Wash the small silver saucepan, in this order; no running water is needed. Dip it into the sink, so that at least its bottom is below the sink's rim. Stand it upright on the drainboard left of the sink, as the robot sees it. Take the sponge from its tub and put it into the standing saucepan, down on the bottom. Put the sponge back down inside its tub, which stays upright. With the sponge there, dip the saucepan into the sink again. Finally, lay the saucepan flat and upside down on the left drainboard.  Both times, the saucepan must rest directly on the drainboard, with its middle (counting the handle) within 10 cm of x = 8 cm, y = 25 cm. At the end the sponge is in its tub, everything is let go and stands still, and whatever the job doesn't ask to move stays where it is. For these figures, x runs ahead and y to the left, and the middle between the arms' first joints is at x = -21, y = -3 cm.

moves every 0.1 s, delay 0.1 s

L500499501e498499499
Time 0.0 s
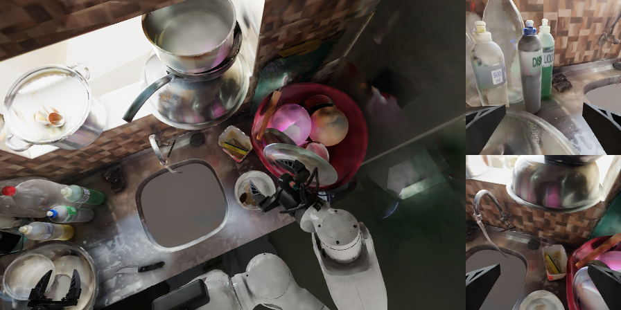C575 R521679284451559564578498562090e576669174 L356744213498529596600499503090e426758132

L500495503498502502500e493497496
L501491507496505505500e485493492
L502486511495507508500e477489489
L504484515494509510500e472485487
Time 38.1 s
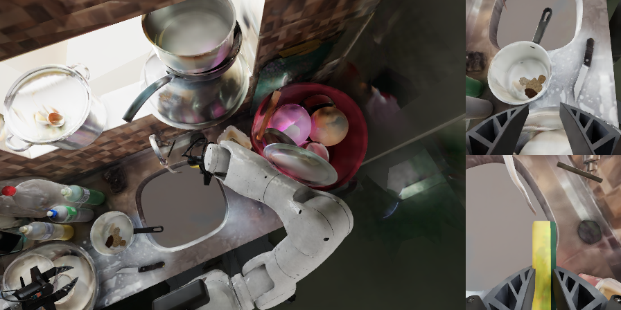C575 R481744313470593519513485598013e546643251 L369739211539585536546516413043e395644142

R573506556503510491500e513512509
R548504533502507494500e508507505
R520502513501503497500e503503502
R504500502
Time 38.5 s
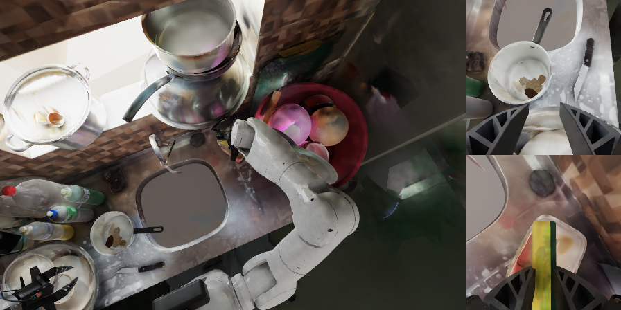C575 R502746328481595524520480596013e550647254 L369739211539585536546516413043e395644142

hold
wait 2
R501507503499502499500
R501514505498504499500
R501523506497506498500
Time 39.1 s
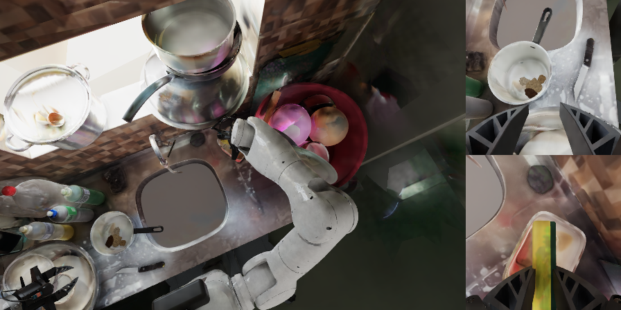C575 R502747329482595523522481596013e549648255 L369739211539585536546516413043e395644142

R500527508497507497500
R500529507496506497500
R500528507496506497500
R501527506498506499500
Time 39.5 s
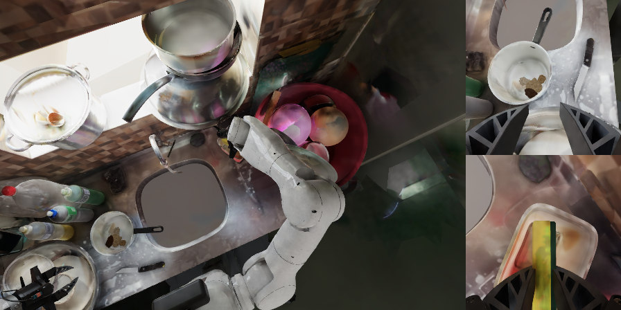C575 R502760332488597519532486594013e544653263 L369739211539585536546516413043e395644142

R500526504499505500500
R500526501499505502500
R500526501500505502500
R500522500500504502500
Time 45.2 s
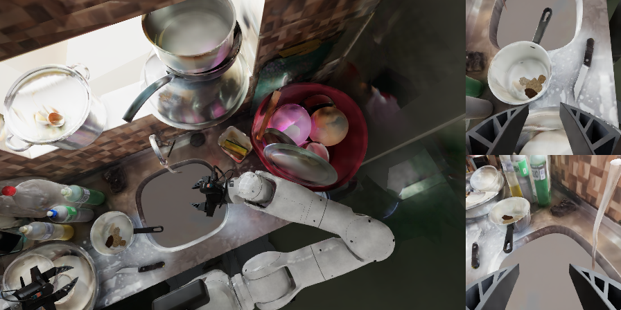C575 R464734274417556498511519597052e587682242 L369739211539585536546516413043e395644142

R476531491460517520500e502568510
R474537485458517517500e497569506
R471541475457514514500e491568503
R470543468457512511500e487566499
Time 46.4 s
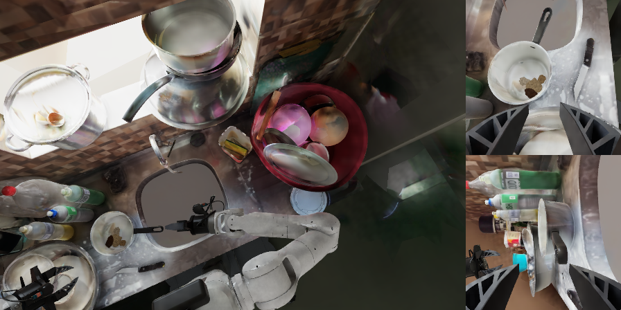C575 R437765246401515493515599501052e578737243 L369739211539585536546516413043e395644142

hold
hold
R495507500
R490513499
R482517497
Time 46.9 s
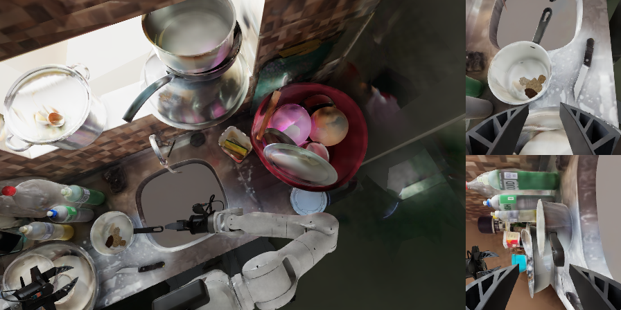C575 R435768246401515493515599501052e575741243 L369739211539585536546516413043e395644142

R476517497
R471512496500500500492
R470508497500500500492
R469505498500500500490
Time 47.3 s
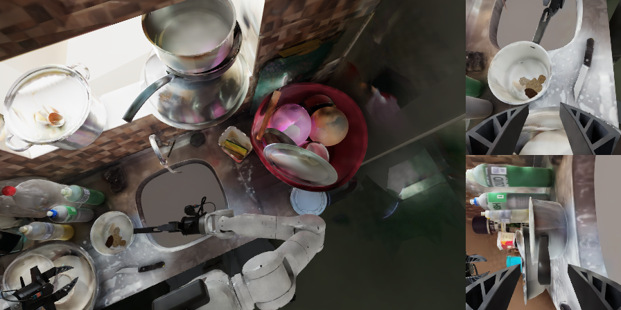C575 R426773245402516493516599501047e568749243 L369739211539585536546516413043e395644142

R469505498500500500494
R480502499
R485502499500501500495
R484504500500501500495
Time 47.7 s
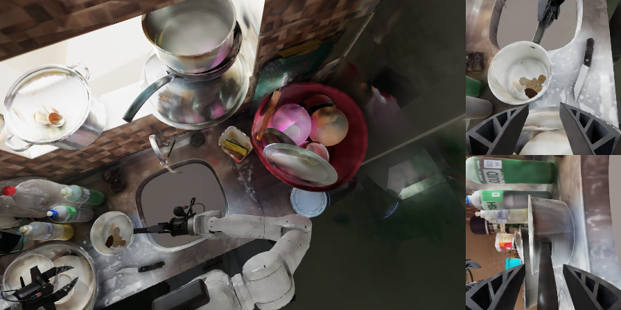C575 R416775245402516493516599501037e558756243 L369739211539585536546516413043e395644142

R488502499
R496501501500500500466
R500501500500500499466
R500501500500500499481
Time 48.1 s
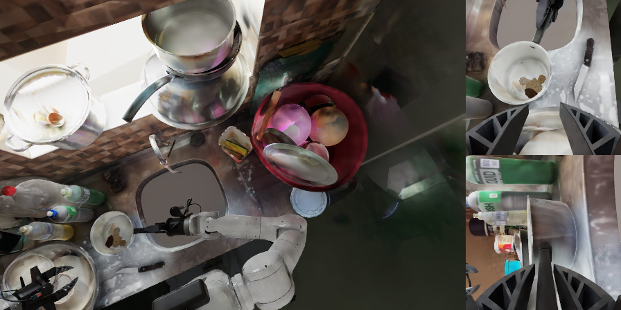C575 R413775244401516493516599501016e555758243 L369739211539585536546516413043e395644142

R500500500500500500486
R500500500500500500486
R500500500500500500486
R501492500
R502485500
R502479501
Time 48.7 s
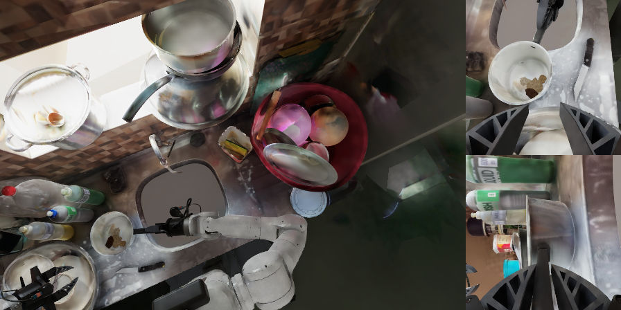C575 R413774244402517493517599500015e556757243 L369739211539585536546516413043e395644142

R502477502
R501484502
R500492502
R500497502
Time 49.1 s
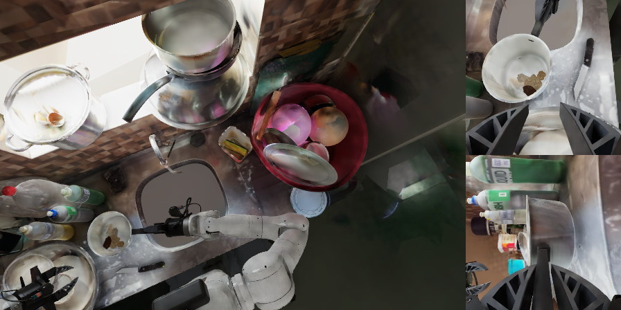C575 R414768244402516493516599501015e557756244 L369739211539585536546516413043e395644142

R500497502
R500497502
R500498501
hold
hold
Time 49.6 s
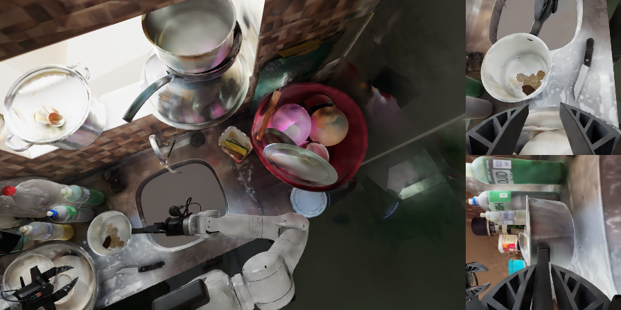C575 R414768244402516493516599501015e557756244 L369739211539585536546516413043e395644142

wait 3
R507500504
R514499508
R521501512500500498490
R525501513
R527500515501500498490
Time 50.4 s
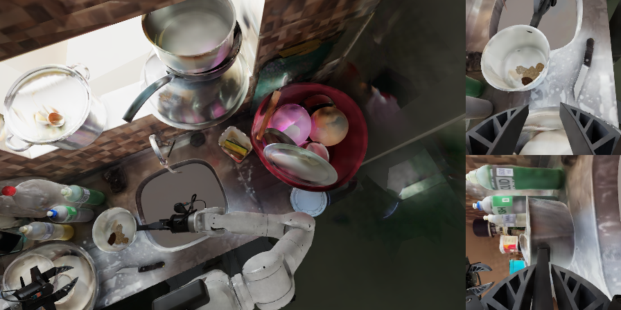C575 R420767248402516493516599500015e562752245 L369739211539585536546516413043e395644142

R528501515501500497490
R527501515
R527501515500501497490
R528501515500501497490
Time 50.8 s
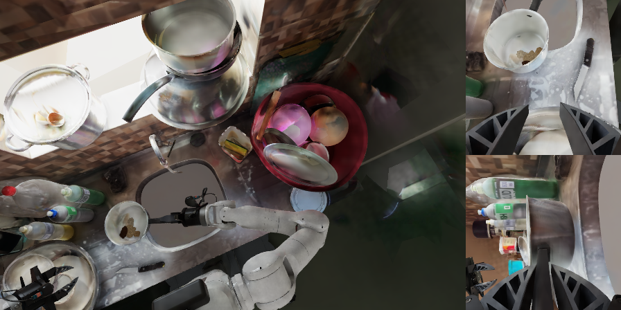C575 R431767255402519494519598501015e571743246 L369739211539585536546516413043e395644142

R528500514
R527502515500500497490
R527502515500500497490
R527504515501500497490
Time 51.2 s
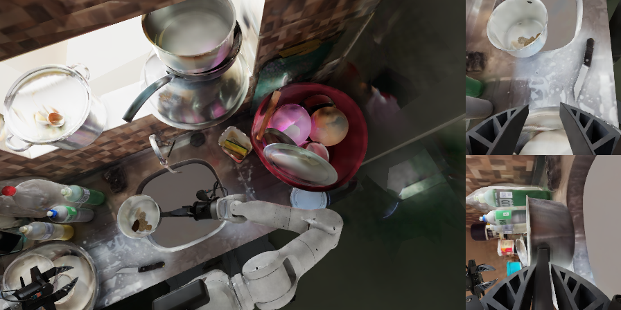C575 R442766261403522494522598501015e579733246 L369739211539585536546516413043e395644142

R527510515500500496490
R525518514500501496490
R522524512500501496490
R518529509500500495490
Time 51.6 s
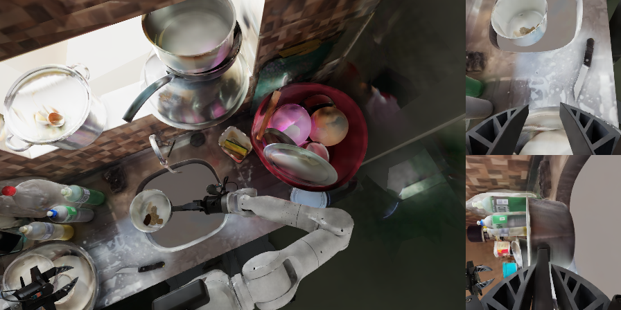C575 R451769266403525495525597501015e583725246 L369739211539585536546516413043e395644142

R516531508500500495490
R508525503500500496490
R500519499
R493503495499500501490
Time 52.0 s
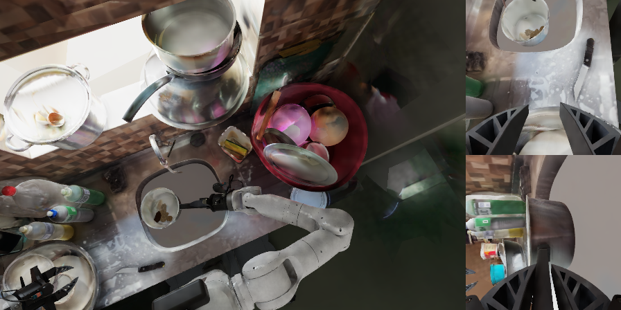C575 R456779268405530495530595502015e583725245 L369739211539585536546516413043e395644142

R491492494499500503490
R493479494499500505490
R496471496499500507490
R499475498500500506490
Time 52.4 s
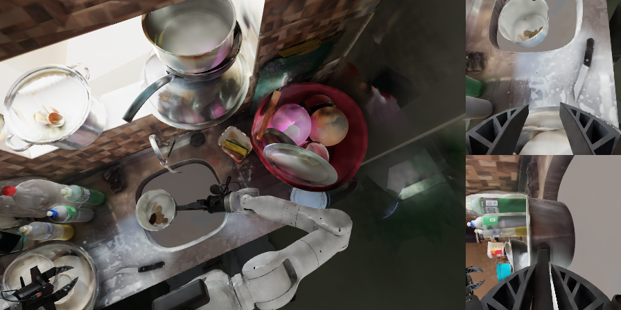C575 R453774267403525495525597501015e583726245 L369739211539585536546516413043e395644142

R499481498500500505490
R500490498
R500498499
R501502500
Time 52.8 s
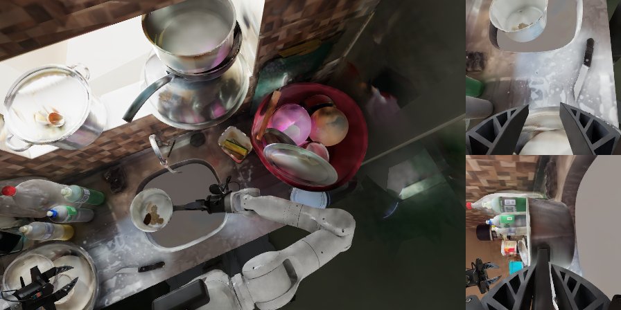C575 R453767266402519495519598501015e584723245 L369739211539585536546516413043e395644142

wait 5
R494500497502499500490
R489499494505499501490
R482496491511498504490
R478495487515497505490
